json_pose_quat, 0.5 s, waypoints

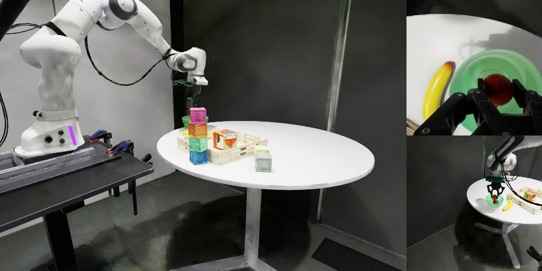R 679 14 113, -6 13 -99, 87 50 1, 43. Camera -281 -1018 355, 69 67 -26, 70 -72 0
{"arm": {"position": [0.679, 0.014, 0.113], "rotation": [0.061, -0.499, -0.864, -0.041], "gripper": 0.043}}

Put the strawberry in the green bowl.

{"arm": {"position": [0.680, 0.021, 0.061], "rotation": [0.062, -0.497, -0.864, -0.047], "gripper": 0.003}}
